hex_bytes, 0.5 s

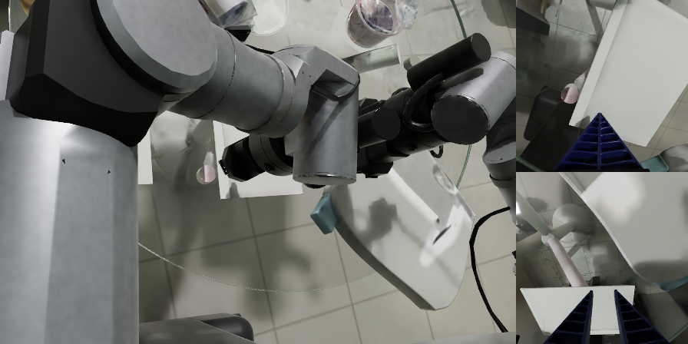R 391 659 202, -8 100 0, 11 0 -99, 29. L 233 673 181, 0 99 14, 86 -7 51, 0. Camera 720, 35 91 22, 93 -36 0

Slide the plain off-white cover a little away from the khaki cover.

72F7AE9198007F87FFB9A8A07178AE8257FEAD3FFF
